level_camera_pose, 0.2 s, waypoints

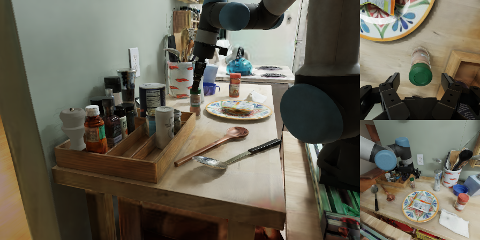R 57 187 892, -21 98 2, -13 -1 -99, 69. Camera 311, 0 34 94, 100 0 0
R514547473479598502487499401069

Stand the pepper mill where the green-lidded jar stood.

R514542473479598503487500401085
